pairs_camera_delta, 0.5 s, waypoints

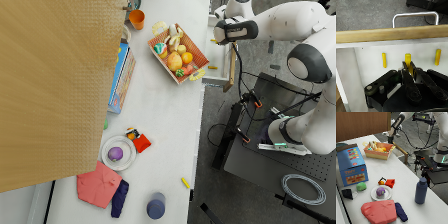R 295 -392 1162, 0 21 98, -18 96 -20, 12. Camera 995, 0 -20 -98

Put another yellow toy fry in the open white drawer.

position x=-10 y=-17 z=+57 rotation rx=+0.6 ry=-0.5 rz=-2.0 grip=-12
